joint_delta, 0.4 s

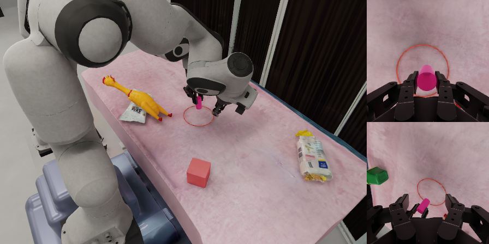R joints -1 -1 8 -141 53 150 -19, 522 -146 198, 27 44 -86, -84 -33 -44, 62. L joints -24 19 3 -125 -26 147 32, 533 23 106, 1 -24 -97, -97 -23 5, 28. Camera -1 -704 843, 38 60 -70, 84 -54 0

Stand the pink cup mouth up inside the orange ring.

R502518512526182492910499 L395570584562671472288472
